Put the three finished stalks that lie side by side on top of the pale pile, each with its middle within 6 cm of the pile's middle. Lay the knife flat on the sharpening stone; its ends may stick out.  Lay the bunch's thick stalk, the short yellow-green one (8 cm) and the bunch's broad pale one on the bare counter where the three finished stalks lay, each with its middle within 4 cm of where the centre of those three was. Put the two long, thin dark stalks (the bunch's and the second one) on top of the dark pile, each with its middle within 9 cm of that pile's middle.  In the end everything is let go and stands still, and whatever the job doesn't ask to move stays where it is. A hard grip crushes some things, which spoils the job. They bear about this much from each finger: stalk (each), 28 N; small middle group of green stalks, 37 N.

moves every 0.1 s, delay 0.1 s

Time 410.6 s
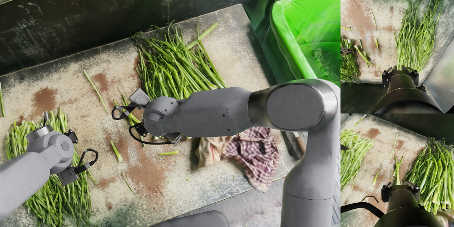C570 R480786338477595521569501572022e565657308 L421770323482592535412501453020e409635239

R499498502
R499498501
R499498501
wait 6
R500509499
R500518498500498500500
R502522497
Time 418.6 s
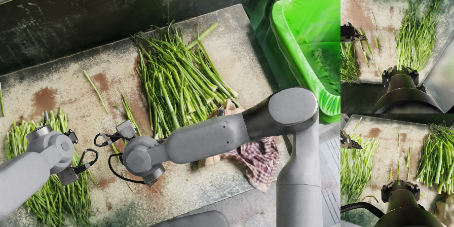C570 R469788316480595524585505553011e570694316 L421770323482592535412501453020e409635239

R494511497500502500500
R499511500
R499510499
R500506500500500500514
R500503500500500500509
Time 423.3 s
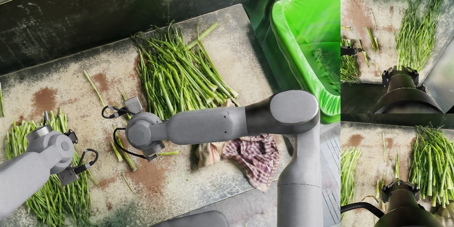C570 R475793336486595527591502542005e573698316 L421770323482592535412501453020e409635239

R500472501
R498462503
R497473503
R498488502
R500497501
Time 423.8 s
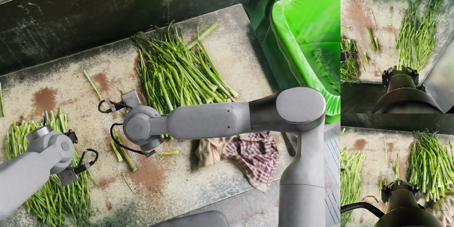C570 R475783336486595527591502542005e573693316 L421770323482592535412501453020e409635239

R500497501
R500497501
R499498501
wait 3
R505488505501501501500
R511477509
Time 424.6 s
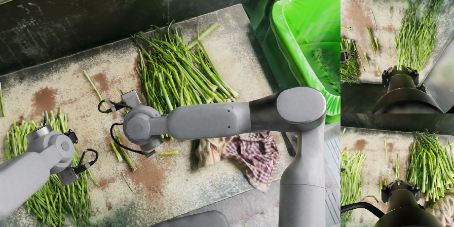C570 R476782336486595527591501542005e575692316 L421770323482592535412501453020e409635239

R525471522502502501500
R536473531
R546483538502503501500
R547491540502503501500
R548501539501503500500e535494487
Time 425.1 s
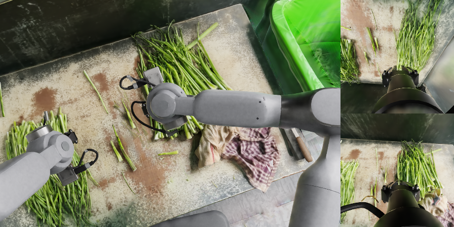C570 R492771350486594531592501539005e589687312 L421770323482592535412501453020e409635239

R547504539501503501500e530495487
R539510532501503500500
R531514524
R516519511
R511520506
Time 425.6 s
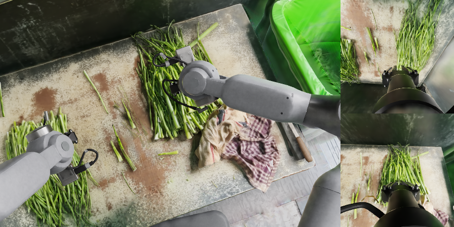C570 R510774367486593533593501536005e601686308 L421770323482592535412501453020e409635239

R503518500e498494500
R502514500e497490500
R502509500500501500514
R502507499500501500511
R503507498500500500508
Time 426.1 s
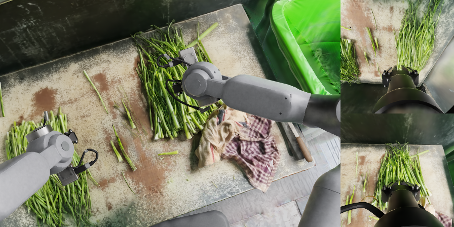C570 R511779368486593533593501535011e601685308 L421770323482592535412501453020e409635239

R501504498
R501504498
R501504498
R501504498
R501503498
R501503498
R501502498
R501502498
R501502499
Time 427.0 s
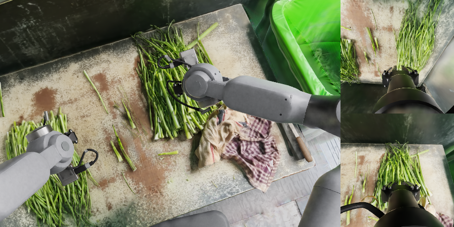C570 R511779368486593534593502536016e601686308 L421770323482592535412501453020e409635239

R501502499
hold
hold
hold
hold
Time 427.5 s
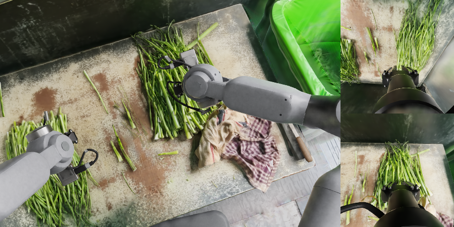C570 R511780368486593533593502536016e601686308 L421770323482592535412501453020e409635239

hold
hold
hold
R496487498
R492475496
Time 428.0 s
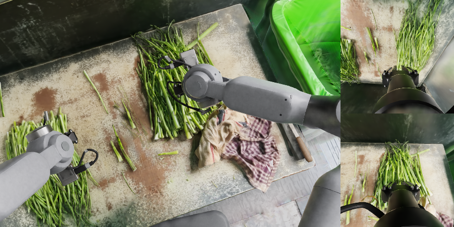C570 R511780367486593533594502535016e600685308 L421770323482592535412501453020e409635239

R469474488500499500507
R449479480500498500507e465483513
R438490473500498501505e455489516
R440496474501499500500
R439505472500498500500
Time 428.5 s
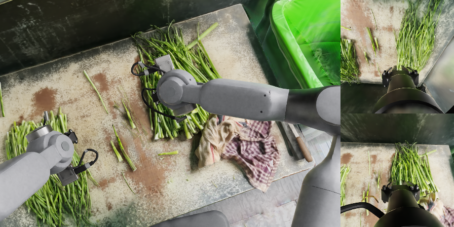C570 R493773357487594531593501536022e588681312 L421770323482592535412501453020e409635239

R439508472
R452516479499499501500e461526509
R461521484e469534507
R480525492
R489521496
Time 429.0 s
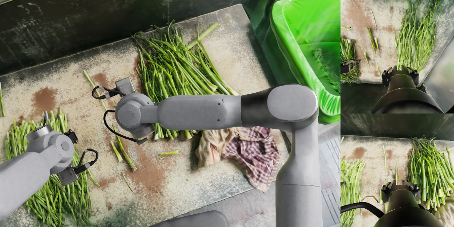C570 R470782345487595529592501539022e568689316 L421770323482592535412501453020e409635239

R497510503
R497502501e499509500
R496496502e499506500
R496497501
R497496502
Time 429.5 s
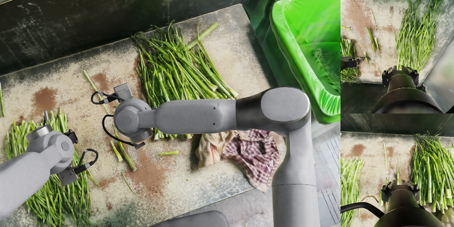C570 R469787344486595529592501539022e566694317 L421770323482592535412501453020e409635239

R497496502
R497496502
R498497501
R499499501
hold
